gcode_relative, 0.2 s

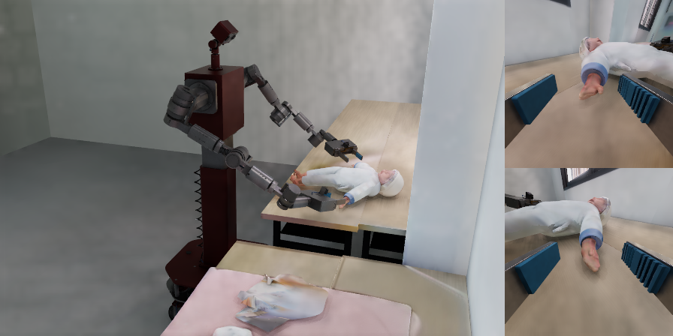R 571 -127 57, 53 83 -19, 84 -53 1, 74. L 573 351 81, 67 -72 -18, -73 -68 0, 74. Base. Camera 875 -2039 888, -31 89 -34, 94 33 0

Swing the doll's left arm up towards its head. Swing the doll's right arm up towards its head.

T1 G91 G1 X6.0 Y5.1 Z-6.1 A-0.2 B0.0 C-0.3 S74.0
T2 G91 G1 X0.1 Y-0.6 Z-5.3 A-0.1 B0.0 C-0.1 S74.0
